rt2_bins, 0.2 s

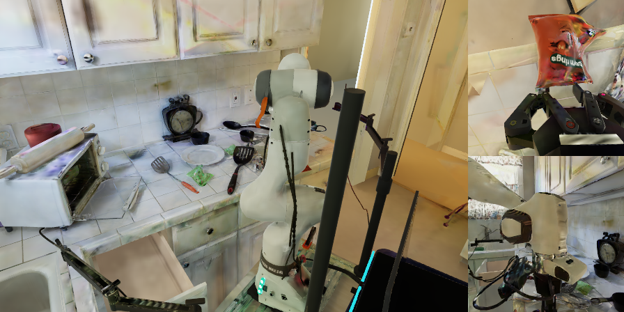R 267 -511 41, -1 3 -100, 50 86 2, 51. Camera -324 661 721, 54 -70 -47, -79 -61 0

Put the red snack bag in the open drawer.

0 123 128 128 127 127 120 107
